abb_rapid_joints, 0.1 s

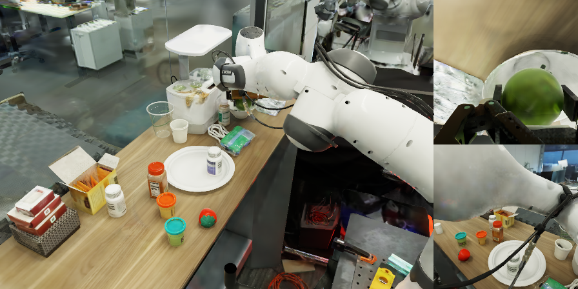R joints 3 67 -57 -72 51 134 6, 683 -479 55, 19 -35 -92, 86 51 -1, 61. Camera 201 630 702, 39 -72 -57, -88 -47 0
MoveAbsJ [3.1,66.9,-57.0,-71.7,51.0,134.3,5.6], vmax, fine, tool0;
g_MoveTo 61.0;

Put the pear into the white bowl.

MoveAbsJ [1.6,68.1,-56.2,-69.6,51.8,136.0,5.3], vmax, fine, tool0;
g_MoveTo 74.6;
